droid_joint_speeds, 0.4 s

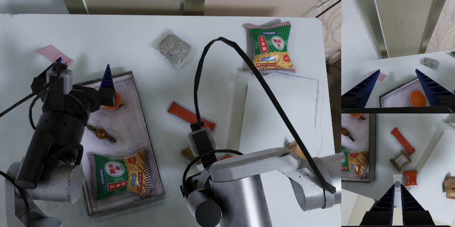R joints -88 -46 77 -128 -66 82 -5, 300 -37 73, 29 11 -95, 35 -94 0, 18. L joints -9 9 6 -115 17 43 99, 534 232 107, 95 -12 -28, -13 -99 -3, 103. Camera 189 38 913, 28 0 -96, 2 -100 0

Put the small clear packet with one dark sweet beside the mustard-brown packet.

[0.11, 0.14, 0.18, 0.07, 0.26, -0.08, -0.01, 0.96, 0.00, 0.00, 0.00, 0.00, 0.00, 0.00, 0.00, 0.00]
